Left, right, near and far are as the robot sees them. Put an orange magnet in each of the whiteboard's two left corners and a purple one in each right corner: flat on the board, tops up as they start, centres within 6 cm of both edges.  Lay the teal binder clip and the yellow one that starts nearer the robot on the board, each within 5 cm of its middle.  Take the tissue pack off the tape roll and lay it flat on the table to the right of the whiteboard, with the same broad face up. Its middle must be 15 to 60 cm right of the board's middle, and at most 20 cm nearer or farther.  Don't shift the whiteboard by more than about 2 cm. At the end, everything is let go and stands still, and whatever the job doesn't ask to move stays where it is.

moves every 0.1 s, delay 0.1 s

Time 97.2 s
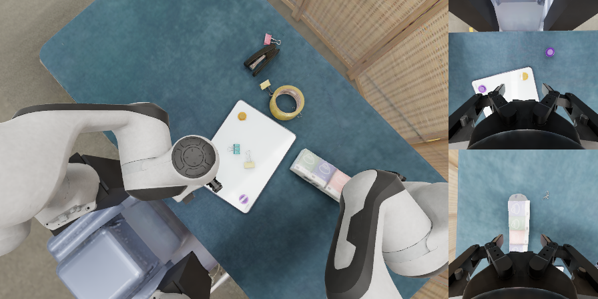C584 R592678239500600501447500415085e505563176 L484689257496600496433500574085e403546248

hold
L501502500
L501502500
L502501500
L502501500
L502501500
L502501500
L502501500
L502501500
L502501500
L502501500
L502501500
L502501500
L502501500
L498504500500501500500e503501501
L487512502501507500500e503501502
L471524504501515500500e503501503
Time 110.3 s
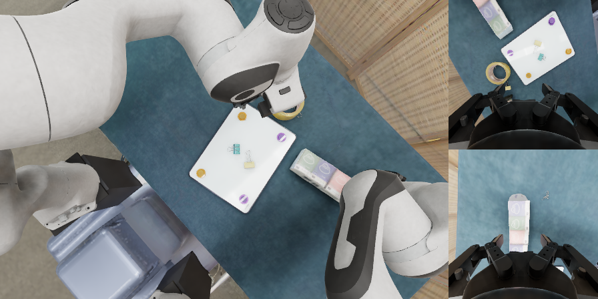C584 R592678239500600501447500415085e505563176 L522663302501600495408499462085e421554259

hold
hold
hold
hold
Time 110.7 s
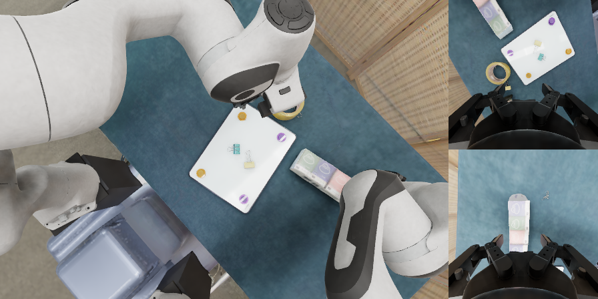C584 R592678239500600501447500415085e505563176 L522663302501600495408499462085e421554259

done
